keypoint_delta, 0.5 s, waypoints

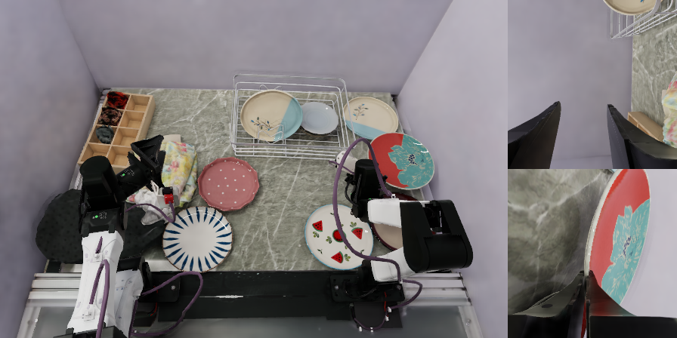R 425 886 525, 39 46 80, 41 -86 30, 5. L -196 686 467, 69 12 71, 0 99 -17, 50. Camera 964, 4 86 52, 100 -4 0

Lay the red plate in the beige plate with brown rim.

R500487508507473513503481505 L500500500500496501500505499
